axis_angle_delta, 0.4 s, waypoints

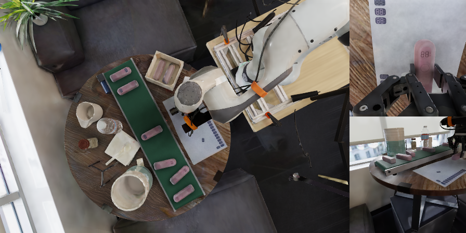R 422 13 45, -1 -1 -100, 100 5 -1, 30. Camera 510 96 963, -3 -7 -100, -89 45 0

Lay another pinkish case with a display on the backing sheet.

position: -0.8 -0.2 -2.2; rotation: 0.11 -0.41 -0.91 1.8; gripper: 0.0
